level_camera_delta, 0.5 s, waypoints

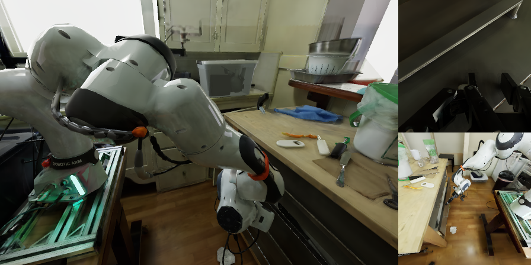R 262 567 501, 52 54 67, -27 -63 72, 36. Camera 317, 1 44 90, 100 -2 0

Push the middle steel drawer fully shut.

R536514512500501502499
